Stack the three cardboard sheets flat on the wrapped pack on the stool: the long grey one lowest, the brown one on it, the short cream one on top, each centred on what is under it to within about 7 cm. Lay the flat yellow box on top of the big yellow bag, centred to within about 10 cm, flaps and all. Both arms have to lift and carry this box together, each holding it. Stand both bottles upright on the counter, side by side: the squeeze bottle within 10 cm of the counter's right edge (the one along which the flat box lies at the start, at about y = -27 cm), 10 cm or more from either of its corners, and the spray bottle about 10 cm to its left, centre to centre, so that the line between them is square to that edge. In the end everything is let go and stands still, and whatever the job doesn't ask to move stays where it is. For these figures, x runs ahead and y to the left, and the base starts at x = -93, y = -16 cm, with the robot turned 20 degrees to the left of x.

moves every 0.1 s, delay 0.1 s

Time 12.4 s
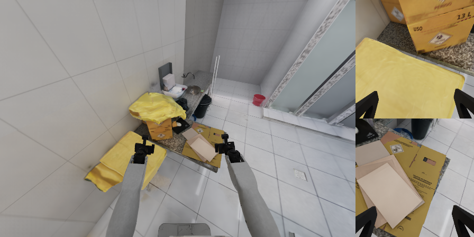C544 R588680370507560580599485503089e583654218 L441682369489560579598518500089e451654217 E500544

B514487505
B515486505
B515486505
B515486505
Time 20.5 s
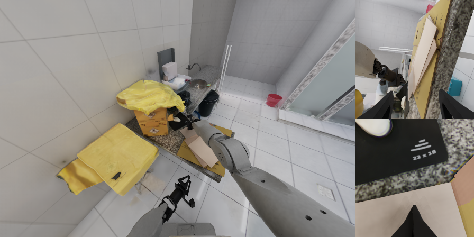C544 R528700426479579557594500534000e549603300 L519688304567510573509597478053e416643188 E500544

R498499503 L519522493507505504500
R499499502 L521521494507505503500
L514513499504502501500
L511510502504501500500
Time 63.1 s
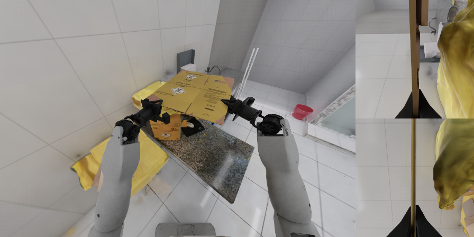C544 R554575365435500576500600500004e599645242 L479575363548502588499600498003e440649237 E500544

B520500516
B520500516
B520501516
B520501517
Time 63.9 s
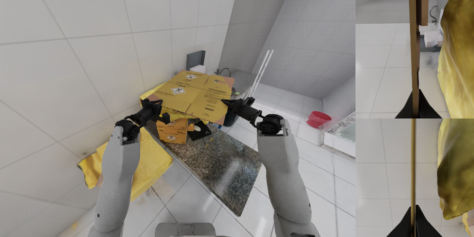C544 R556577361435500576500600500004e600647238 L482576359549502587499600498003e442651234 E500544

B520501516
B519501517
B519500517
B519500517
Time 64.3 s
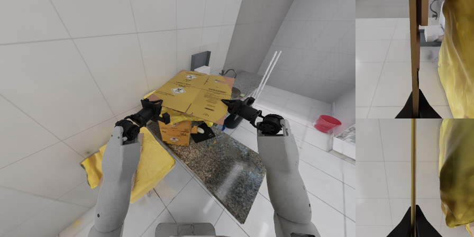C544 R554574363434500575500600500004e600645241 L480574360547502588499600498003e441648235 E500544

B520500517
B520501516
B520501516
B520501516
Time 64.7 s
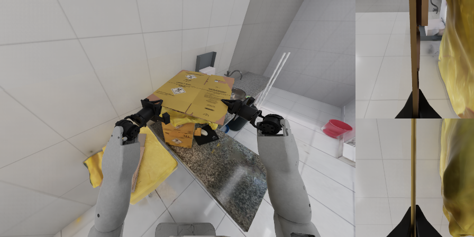C543 R549579363434500575500600500004e595649240 L475578361548502588499600498003e436652235 E500544

B520501516
B520500517
B520500517
B520500517
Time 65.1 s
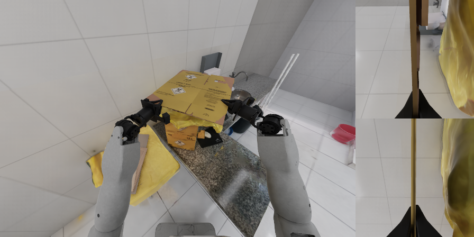C545 R558577357435500576500600500004e602648234 L484577355549502587499600498003e444651230 E500544

B520501517
B515501511
B510501506
B505500502
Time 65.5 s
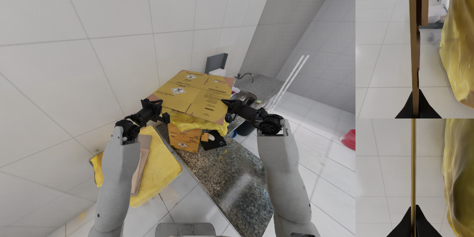C544 R556577362436500576500600500004e600647238 L482576361549502587499600498003e441650236 E500544

hold
hold
hold
R500505501498500498496 L500509500499499498497
R500510501496500497496 L500519501497499497497
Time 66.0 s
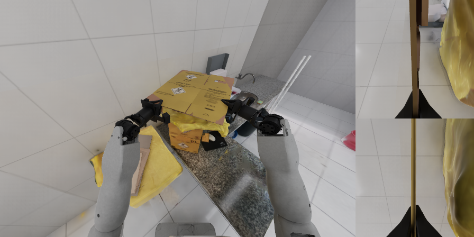C545 R558578364435500576500600500004e603648241 L483577362548502588499600499003e444652236 E500544

R499514501494500496496 L500527502494500496497
R499514502494500495496 L500528502494500495497
R499513502495499495496 L500527502494500496497
R500512502496499496496e517493499 L501526501495500496497
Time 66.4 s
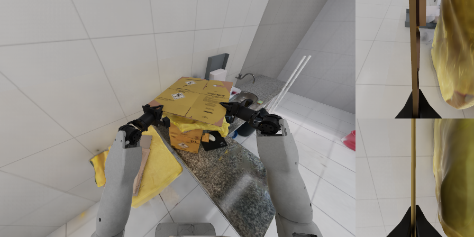C545 R557583364435509576506600492004e605647241 L483587362548504587505600492003e446653231 E500544

R499512502496500496496e518492500 L500525502495500496497
R500510501496500496496 L501522501495500496497
R500506501497500497496 L501515501496500497497
R499504501498500498496 L500512501497499498497e498499494
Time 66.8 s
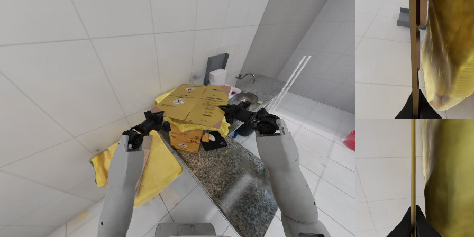C545 R557589365436518575511598486004e610646240 L484597363549507587510598486003e448654226 E500544

R499504501498499498496e513493501 L500510501e497499494
R499504501e515492501 L501510501498500498497
R499503500499499498496 L500508501
R500503500 L500507501
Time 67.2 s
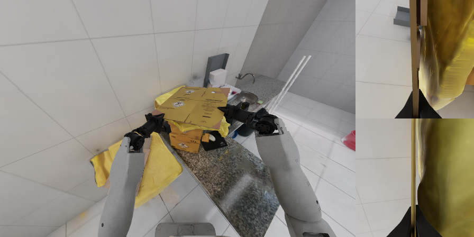C545 R557592366437521574514598484004e613644240 L484601363549509587513598483003e448654224 E500544

R499504500 L499506500
R499506499 L499508500
R499505499 L500506501
R499503499 L500505501
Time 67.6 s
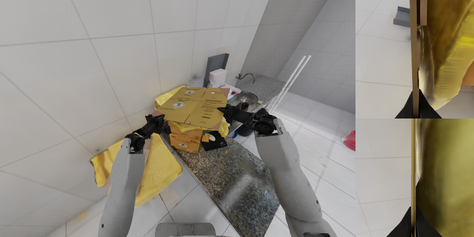C545 R557593366437521574514598484004e614644240 L484603363549508587514598484003e448654223 E500544

Re505496499 L499502501
Re506496500
hold
hold
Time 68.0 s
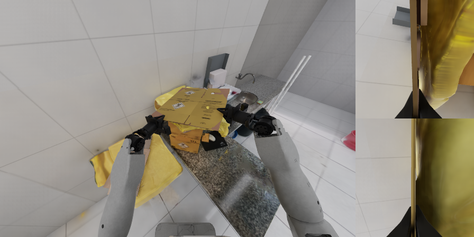C545 R557594366437521574514598484004e615644239 L484604363549508587513598483003e448655222 E500544

R500498500
hold
hold
hold
hold
R500498500
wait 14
R500498500500500500540 L500498500500500500540
R500499500499500500540 L500499500500500500540
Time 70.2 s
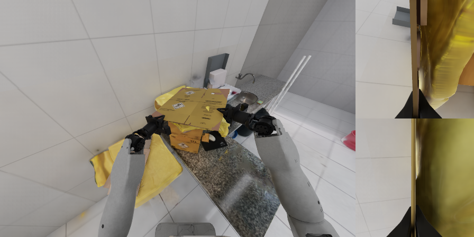C545 R557594366436521574514598484009e615644239 L484604363549508587513598483008e448655222 E500544

R500499500499501500540 L500499500500500500540
R500499500500501500522 L501498500500500500540
R500500500500500500509 L500498500500500500540
L500499500500500500528
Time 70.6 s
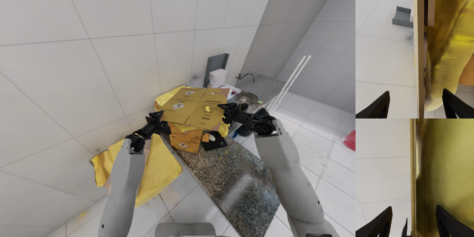C545 R557594366436521574514598484053e615644239 L484604363549508587513598483070e448655222 E500544

L500499500500500500511
hold
L500498500
hold
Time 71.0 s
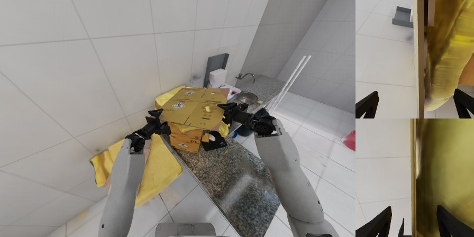C545 R557594366436521574514598484054e615644239 L484604363549508587513598483088e448655222 E500544

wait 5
R507496491 L496498491
R515493483 L491497482
R519493478 L487497477
R519496477 L486500477
R517498478500500499500 L487500478
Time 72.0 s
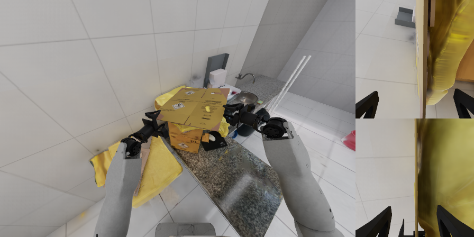C545 R564591360437522574515598484054e616644234 L480602357549507587514598485088e447655216 E500544

R513499478501500500500 L489499477
R515507483503500495500 L488499477
R519513489504501491500e517495475 L488499477
R521520495505502487500 L488500478
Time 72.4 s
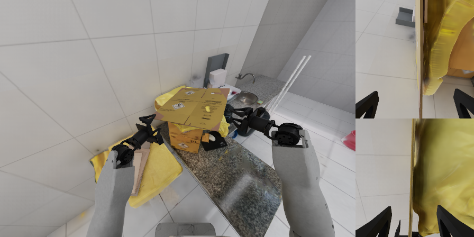C545 R570592352438522575519597488054e610648228 L476601348549507587514598485088e444654208 E500544

R522524497506502485500 L488500478e486493475
R520523498506502486500e529487474 L493500486e489494484
R518525498505501487500e531485474 L497500494
R522527498505502484500e529485475 L500498499
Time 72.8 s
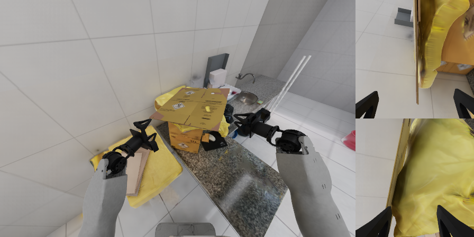C545 R577599352444524579536593497054e617646219 L472602341549508587513598483088e440653200 E500544

R523527499505502484500 L500498500
R519525498506501486500
R519525498506502487500 L500498500
R519525498505502487500e522484478
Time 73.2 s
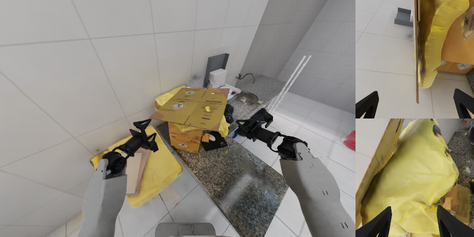C545 R586609352452527583556583505054e625642210 L472602341549508587513598483088e440653200 E500544

R519524498505502486500e527480479
R521525499505502484500
R519526500505501486500
R516527501504501487500
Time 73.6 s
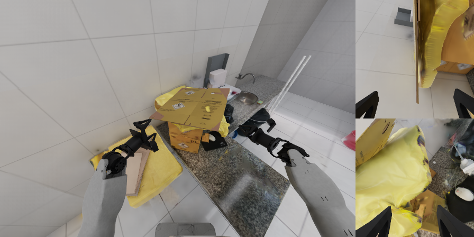C545 R594617352460528587571569511054e633637203 L472602341549508587513598483088e440653200 E500544

R516527502504502487500
R516525504504501487500
R515526505504501488500
R515526507503501488500
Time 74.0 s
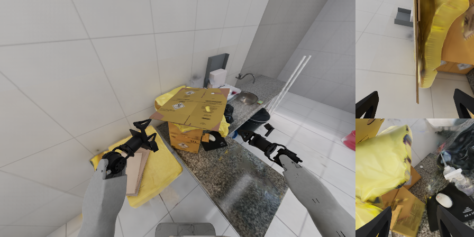C545 R600628354467528590583554514054e636634200 L472602341549508587513598483089e440653200 E500544

R513526507503501489500
R511525509503501489500e502498504
R510524511502501490500e500499506
R508523513502500491500
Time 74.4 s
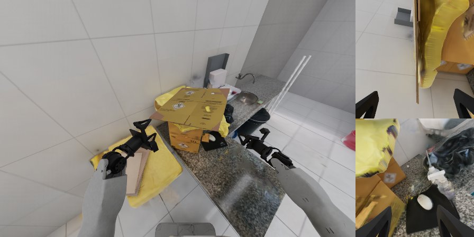C545 R604640356473529592591539515054e638632200 L472602341549508587513598483089e440653200 E500544

R508519515503500491500
R508519516502501491500
R507519517501501492500
R504519518501500493500
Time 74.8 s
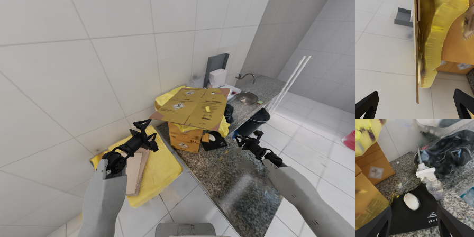C545 R606650361477530592595527515054e639633204 L472602341549508587513598483089e440653200 E500544

R505518519501500493500
R504518519500500493500
R504518519500501493500
R503517519501501493500e490506518
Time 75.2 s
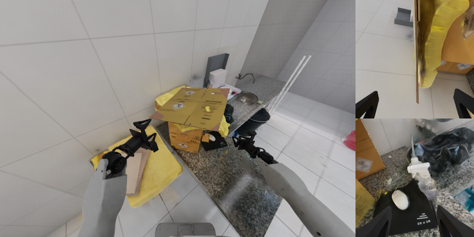C545 R607660368479533592597517516054e637634211 L472602341549508587513598483089e440653200 E500544

R503517520501500494500
R501520519500500495500
R500520519500500494500
R502517520501501494500
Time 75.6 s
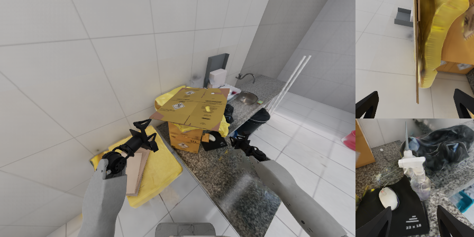C545 R608669374483534592598508516054e634636218 L472602341549508587513598483089e440653200 E500544

R502517520501501494500
R500515520500500496500
R499511518
R499506516501500499500
